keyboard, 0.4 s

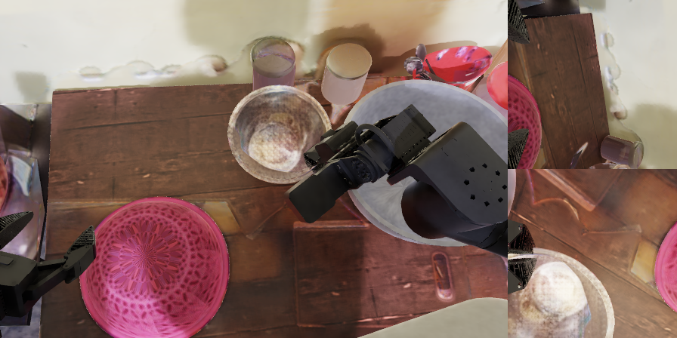R 101 697 325, -24 92 32, -59 -40 70, 3. L -282 643 214, 21 57 80, 97 -3 -23, 92. Camera 819, 0 91 42, 100 0 0

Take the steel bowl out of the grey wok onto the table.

R> a6 f34 w3 k4 q1 l1 x3
